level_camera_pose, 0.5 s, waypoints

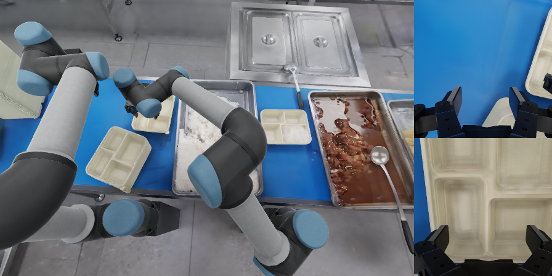R -284 867 459, 0 100 0, 99 0 -10, 85. L -477 703 474, 0 100 0, 99 0 12, 53. Camera 944, 1 93 37, 100 -1 0
R429717365500600500599500490085 L381676368500600500599500512053

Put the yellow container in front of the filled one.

R429723365500600500599500489054
